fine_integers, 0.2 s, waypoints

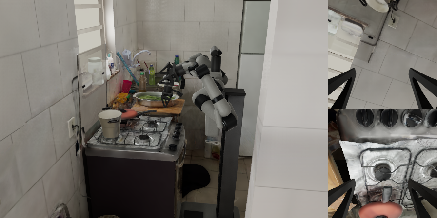R 308 -138 159, 10 9 -99, 2 100 9, 89. L 285 256 452, 93 -5 -37, -10 92 -38, 89. Camera 71 1790 832, 12 -93 -34, -99 -13 0
30759,-13770,15881,340,30387,1382,8903,28547,25589,45179,-3569,19275,-3085,8905

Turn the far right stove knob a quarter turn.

28851,-14329,14729,335,30738,853,8903,28547,25589,45179,-3569,19275,-3085,8970
